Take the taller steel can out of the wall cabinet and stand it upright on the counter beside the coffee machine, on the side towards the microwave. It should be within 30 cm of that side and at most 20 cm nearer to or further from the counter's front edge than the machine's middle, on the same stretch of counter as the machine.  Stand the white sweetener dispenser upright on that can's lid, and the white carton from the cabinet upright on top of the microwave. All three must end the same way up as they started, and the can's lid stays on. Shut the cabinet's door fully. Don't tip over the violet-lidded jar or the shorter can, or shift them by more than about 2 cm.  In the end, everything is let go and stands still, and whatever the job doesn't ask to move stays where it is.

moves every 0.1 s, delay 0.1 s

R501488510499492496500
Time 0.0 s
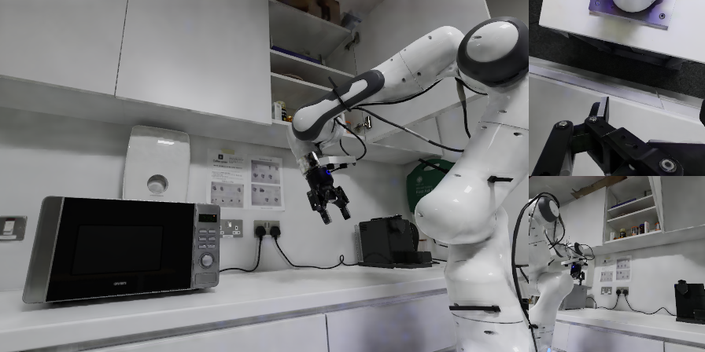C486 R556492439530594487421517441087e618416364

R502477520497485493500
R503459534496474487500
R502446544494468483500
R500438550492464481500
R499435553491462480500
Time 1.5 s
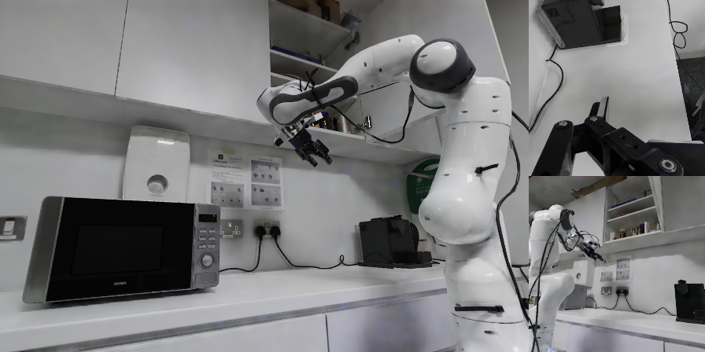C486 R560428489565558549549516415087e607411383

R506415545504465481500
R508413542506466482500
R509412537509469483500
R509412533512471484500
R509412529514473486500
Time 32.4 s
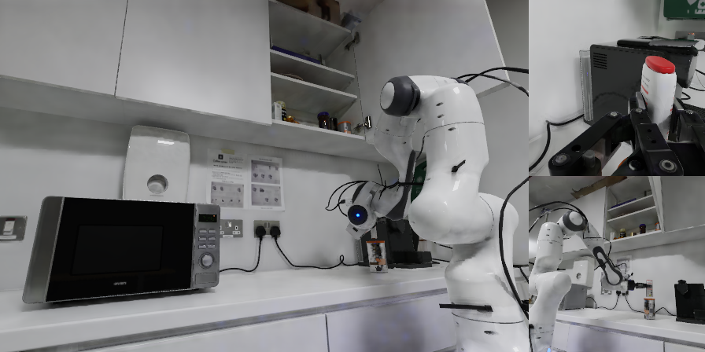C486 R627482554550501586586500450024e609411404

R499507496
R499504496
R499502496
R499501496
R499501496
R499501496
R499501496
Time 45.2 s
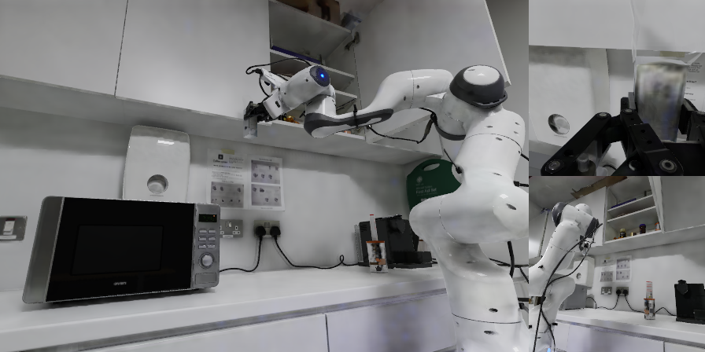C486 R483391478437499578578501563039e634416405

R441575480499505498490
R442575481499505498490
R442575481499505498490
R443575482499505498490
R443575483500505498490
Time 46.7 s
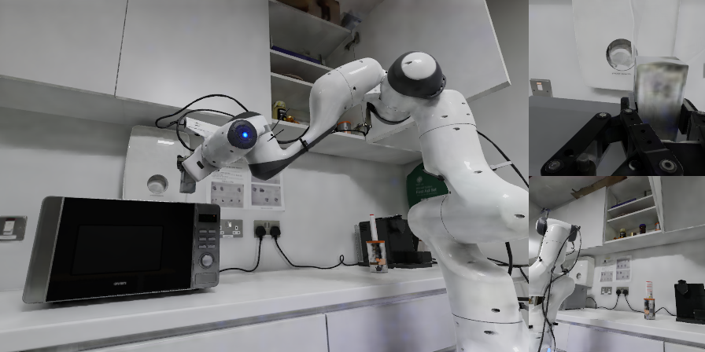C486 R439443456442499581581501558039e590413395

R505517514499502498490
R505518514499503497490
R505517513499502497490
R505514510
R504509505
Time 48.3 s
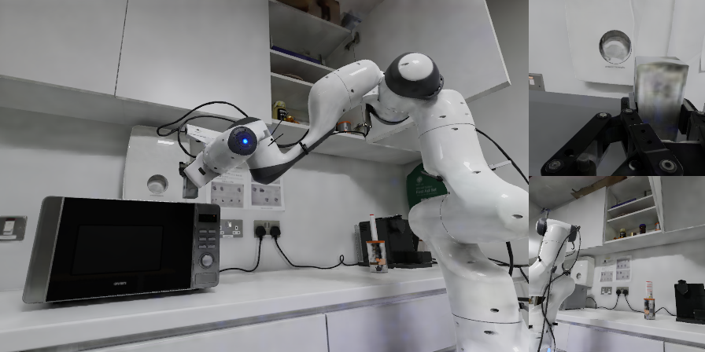C486 R440447459443500582582500557039e589413396

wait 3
R500507500
R500514500
R500516500
R499514500
R497510501
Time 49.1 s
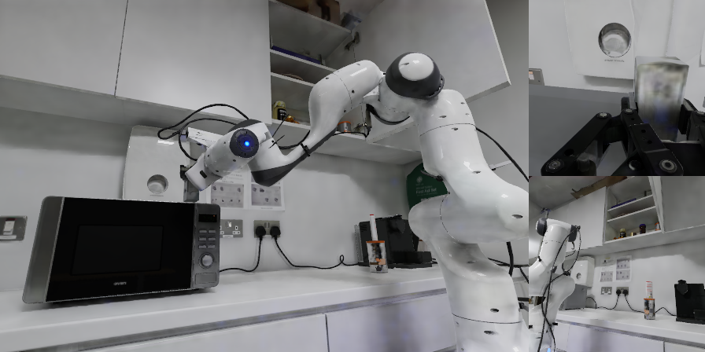C486 R441451459443502582582500557039e589413396

R496508501
R496505501
R495502501502501502490
R495500501503501502490
R495499501503501502490
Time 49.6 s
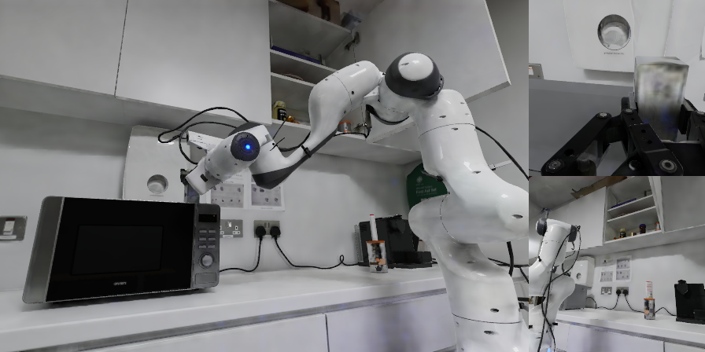C486 R441454459443503582582501557039e589413396

R495499502503501501490
R496498502503501501490
R496498502503501501490
R496498502503500501490
R496498501
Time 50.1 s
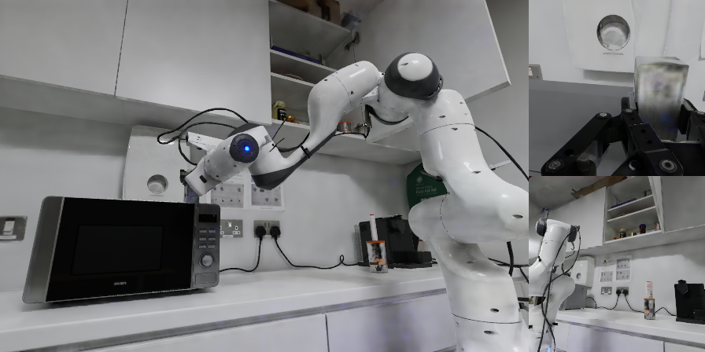C486 R441454459444502583583500556039e588413395

R496498501
R498498501
R499498501
R500498501
hold
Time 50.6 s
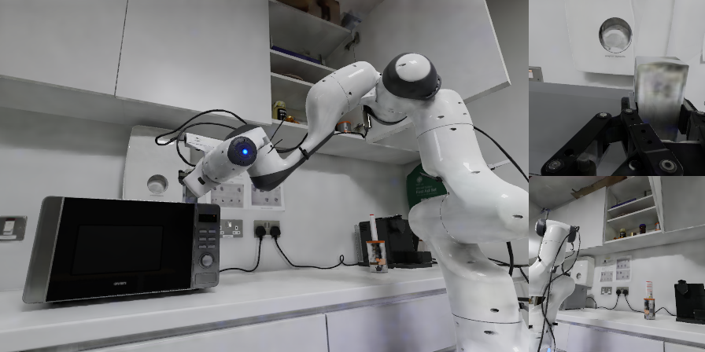C486 R440454459443500582582500557039e587413395

hold
hold
hold
R501500500500500500527
R501500499500500500527
R501500499500500500527
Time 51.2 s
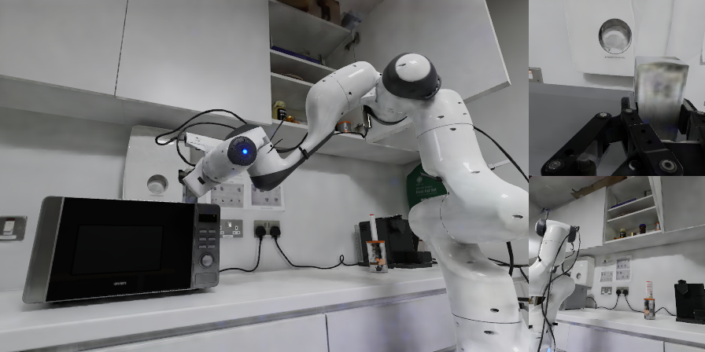C486 R440453459443500582582500557045e587413395

R501500499500500500520
R501500499500500500512
hold
hold
hold
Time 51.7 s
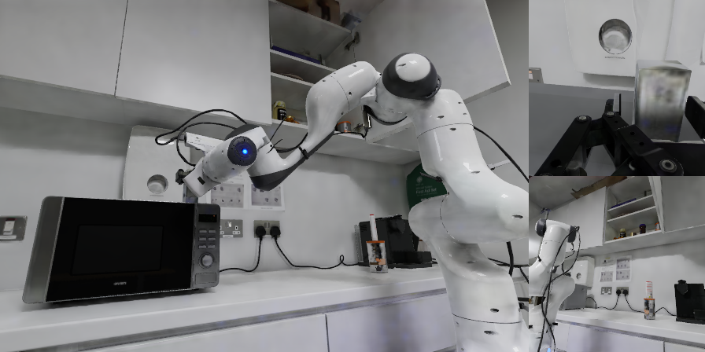C486 R440453459443500582582500557066e589413395

R510497487
R519495474
R531492460
R542491451500501499500
R561491461501506497500
R576491475502511495500
R590493496504517493493
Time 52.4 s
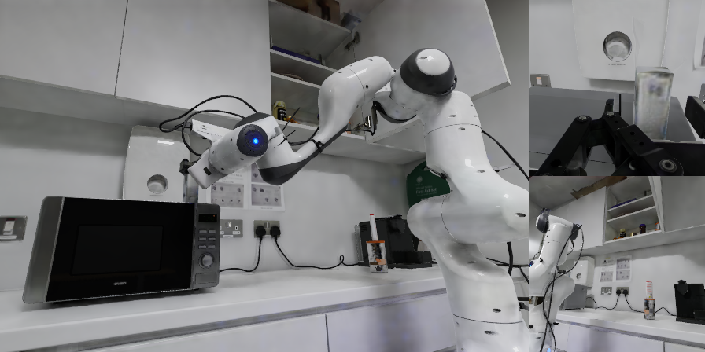C486 R451447446446496584584500554066e599411395

R597494511505520492493
R601495520506522492489
R602496522507523491494e558504499
R602495522507523491492e556506495
R601494522507524491500
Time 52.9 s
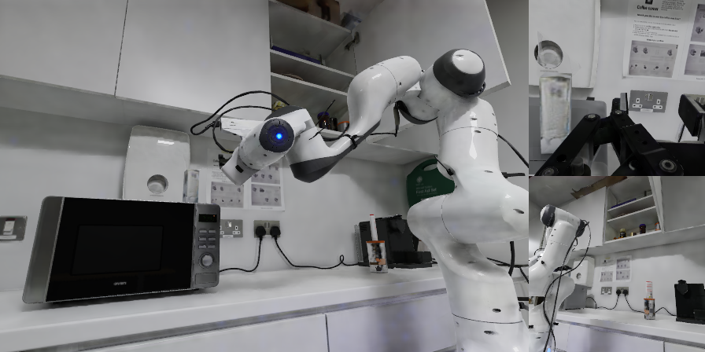C486 R484443453470488595595491529054e617411397

R600493523507524492492
R600493523507524492500
R599494523507523492493
R599494522506523491500
R599493521506524491493
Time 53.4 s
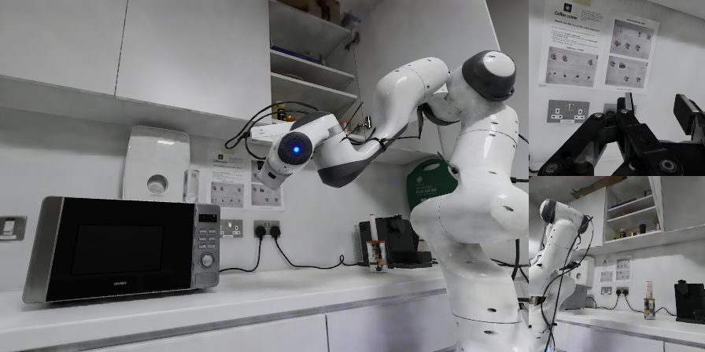C486 R518438463499477597599484498043e632414395

R599492521506524492500e548519475
R598492520507524492492e546521470
R598491520507524492500
R597490519508524492493
R595488519508523492500
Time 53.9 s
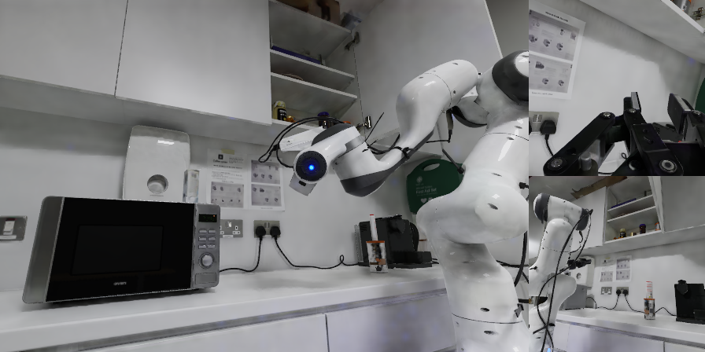C486 R553434473526467591592480466033e645420387

R594487519508523492493
R595488520508523492500e526525453
R595489521508523492492e516522448
R595489520508524492500
R593489521507524492493
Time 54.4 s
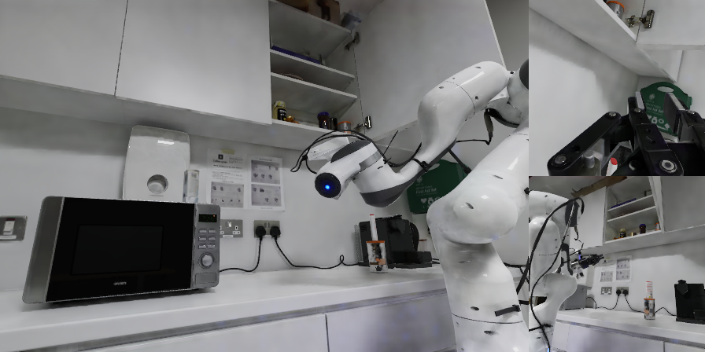C486 R587429481548453574577482438022e652426374

R591490522506524493500
R589490522506524494493e469494467
R589489522507524494500e458485478
R587489523508523494492
R586488528508523494500
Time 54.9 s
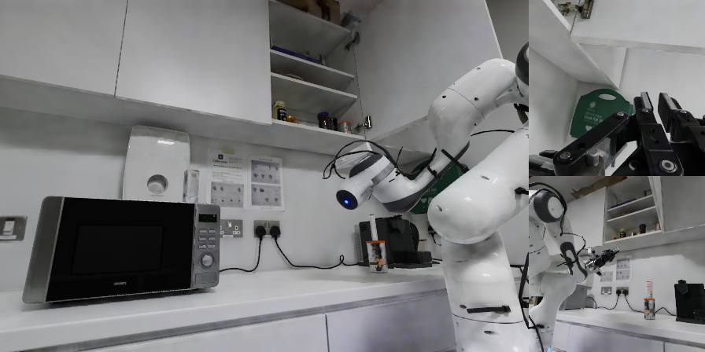C486 R622424488564442551554486417014e645425363

R585487530508524494492
R584486532508524493500e442462550
R582482534509523490493e442463562
R582479535510522488500
R578472537510519483495
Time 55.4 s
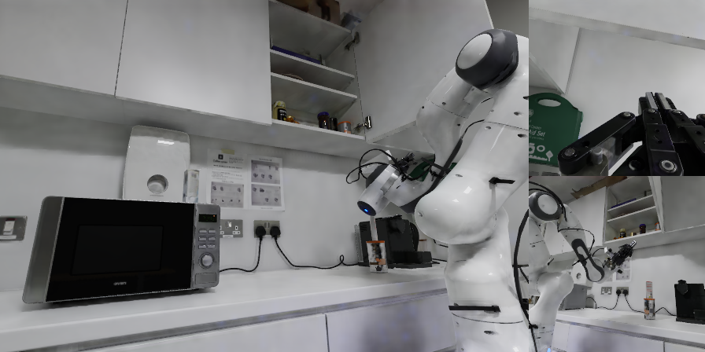C486 R655419495570433525528494404003e630417372

R574466537510516478500
R564459536510511473500
R556454535510506469500
R543452532508502466500
R534451531507499465500
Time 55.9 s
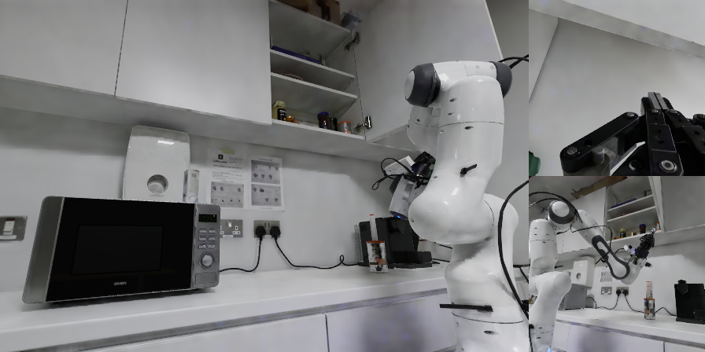C486 R680404504549413507517502401001e619412395

R528451529506497465499
R524450528506495465499
R519446526506493466499
R511440526505490467499
R499438524505488471499
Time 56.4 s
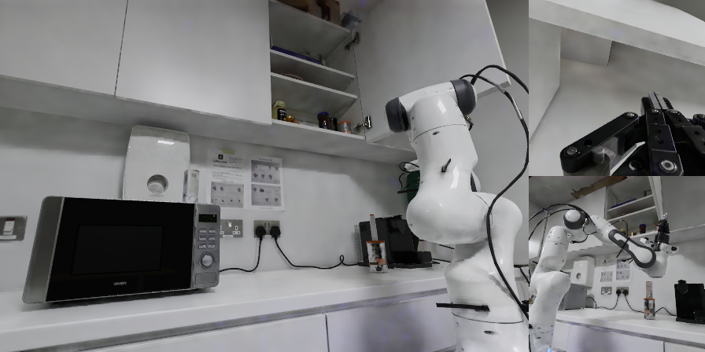C486 R693385509513401500526503403001e616415417

R493439522504487476499e489525557
R493452518502489483499e490521545
R497464515501491489499
R500479512501495495499
R503489509
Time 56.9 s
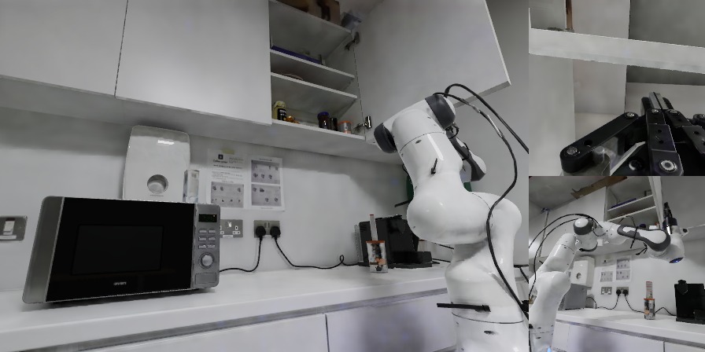C486 R689367512490401497541499409001e613420430

R505496507
R508498504
R509498502501502502499
R507498502
R505499501
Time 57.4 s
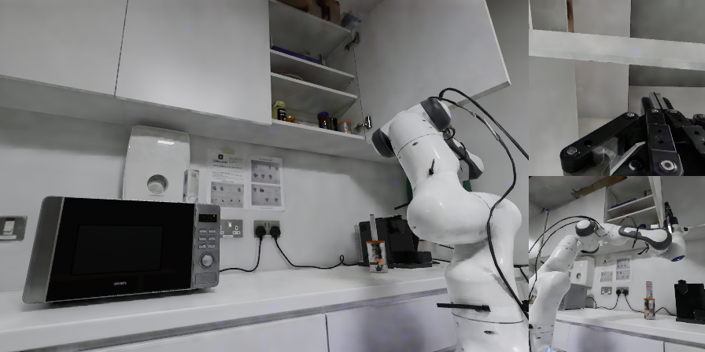C486 R690366514490401496541499409001e613422433

R503499501
R502500500
hold
hold
hold
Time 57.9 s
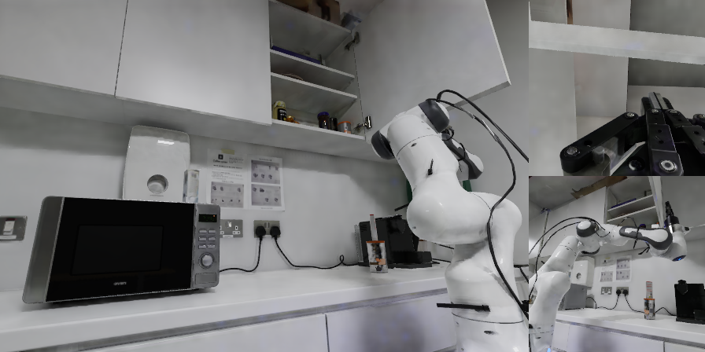C486 R691366514490401496540499409001e612422434

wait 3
R490500495
R482500489
R471500483
R463501477e477482466
R455504471500507502499
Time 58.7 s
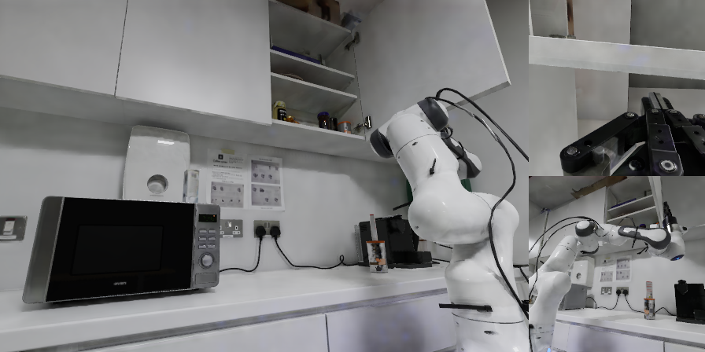C486 R685364512488401496541499409001e608421431

R450508468500513502499
R440511466501520502499e441492465
R432511466502524501499e422505476
R426511470502527500499
R420510476500529498499
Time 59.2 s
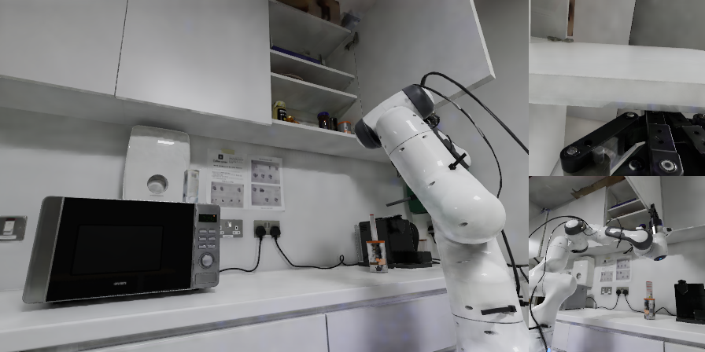C486 R668364503493400497523501403001e589419421

R415508482499531496499e403539490
R414507487498531496499e408544487
R415507493498531496499
R416506497498531496499
R419506502498531497499
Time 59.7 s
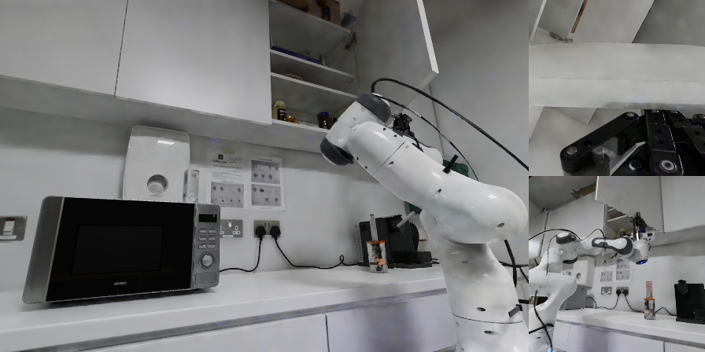C486 R640365501492400500489501401001e561431416

R422505506498531498499
R427505511499531498499e456539479
R431504514499531498499e463537482
R437504518499530498499
R442503522500529498499
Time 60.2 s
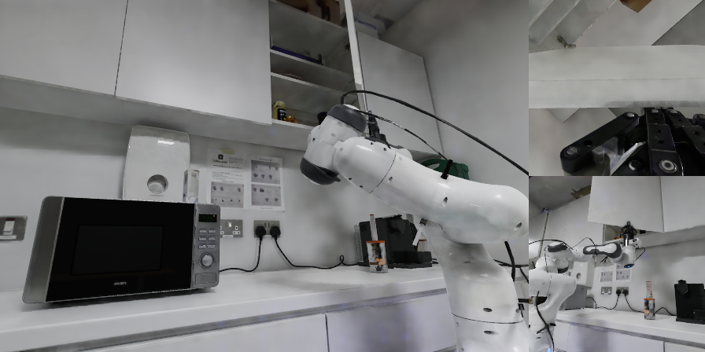C486 R613366507492400506455499411001e545444410

R448502526501527498499
R453500528501526499499
R461499528501523499499
R467498528501521500499
R472498527501520500499
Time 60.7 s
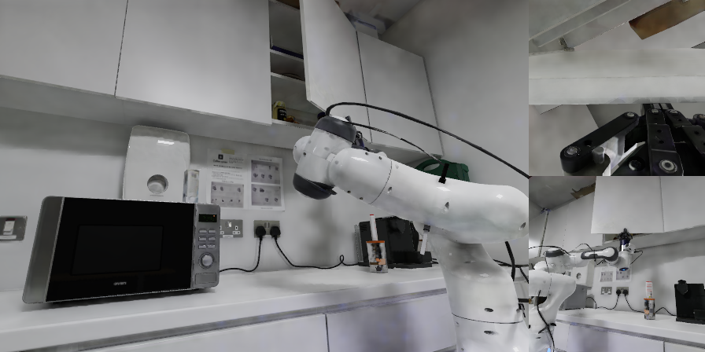C486 R594367517492401509432499426001e539451409

R476497528501520500499
R481496526502518500499
R484496525502517500499
R487496524502516500499
R488496524501515500499
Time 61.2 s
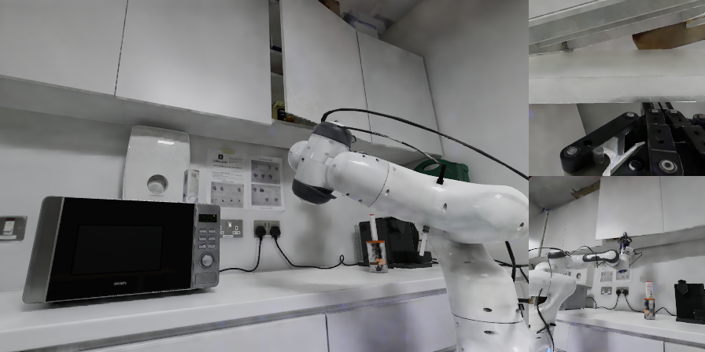C486 R585367526493401510420499440001e539454412

R489496524501514500499
R490496524501514500499
R492496521501512500499
R494496519501511500499
R495495517501510500499
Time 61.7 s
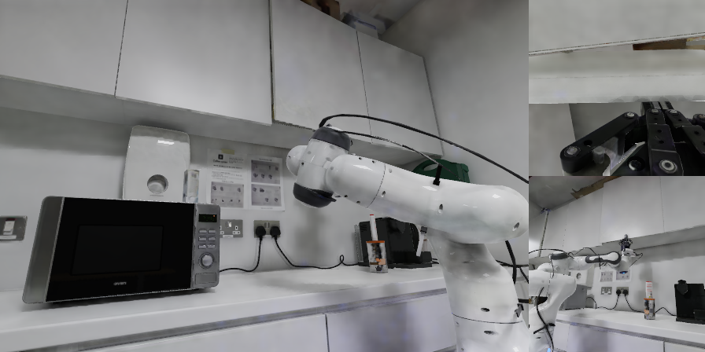C486 R579368534494401511414500449001e540455417

R496495515502509501499
R497495514502509501499
R497495514502509501499
R499494510501507501499
R500495508501506500499
